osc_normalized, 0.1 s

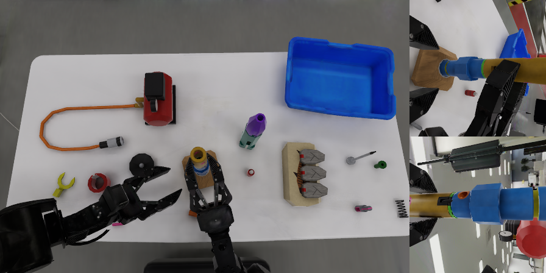R 425 16 209, 93 26 28, -26 97 -2, 36. L 387 89 112, 44 -75 -50, -86 -51 0, 57. Camera 302 -1 849, 27 1 -96, 0 -100 -1

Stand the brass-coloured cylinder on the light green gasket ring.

[0.001, 0.000, -0.005, 0.000, 0.000, 0.000, 0.07, 0.000, 0.000, 0.000, 0.000, 0.000, 0.000, -0.12]
